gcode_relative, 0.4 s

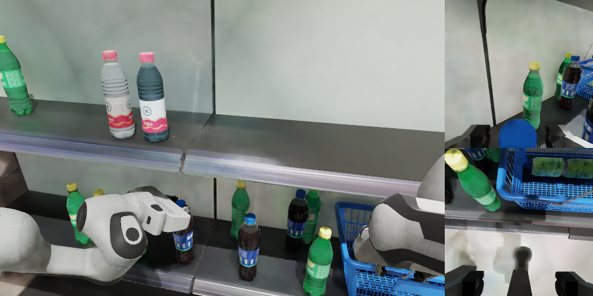R 349 -239 294, 15 6 -99, 5 -100 -5, 60. L 531 292 235, 77 -53 -37, -57 -83 0, 47. Camera -120 15 774, 87 20 -45, 22 -98 0

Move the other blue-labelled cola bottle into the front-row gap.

T1 G91 G1 X42.2 Y32.8 Z-24.6 A7.0 B-15.5 C0.9 S62.2
T2 G91 G1 X-29.5 Y28.0 Z10.6 A1.9 B0.1 C0.8 S62.1
